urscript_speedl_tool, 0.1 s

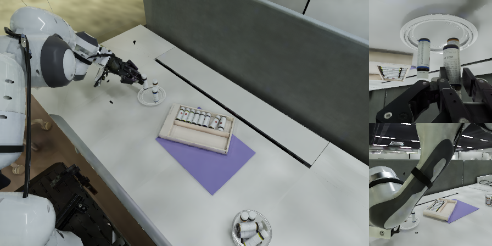R -196 744 822, 78 62 -5, 5 2 100, 22. Camera 833, 0 79 61, 100 0 0

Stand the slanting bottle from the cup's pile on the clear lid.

speedl(in_tool([0.046, -0.001, 0.037, 0.02, -0.01, 0.00]), a=5)
rq_move(254)
